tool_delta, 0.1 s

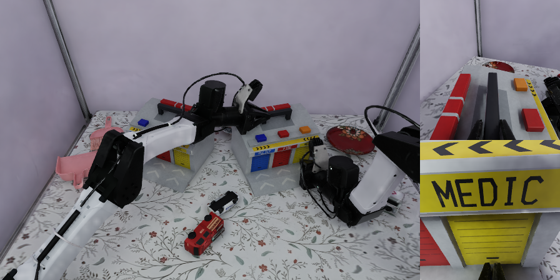R 288 629 637, -23 26 94, 97 0 24, 0. L 157 485 696, 95 16 28, 28 0 -96, 14. Camera 657, -1 64 77, 100 1 0

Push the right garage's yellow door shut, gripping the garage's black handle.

R479473447513484494541 L492506503498498497486
